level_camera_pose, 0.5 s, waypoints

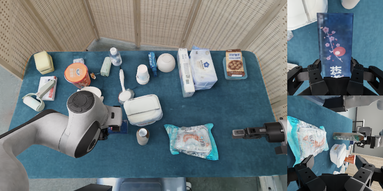R 369 689 101, -91 42 0, -42 -91 0, 85. L -163 737 141, 0 100 -1, 2 -1 -100, 51. Camera 865, 0 93 37, 100 0 0
R592672275409542500458409500085 L459684285500600499502499400051

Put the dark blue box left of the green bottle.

R593673276409542500458409501085 L456700280500600499500499400011
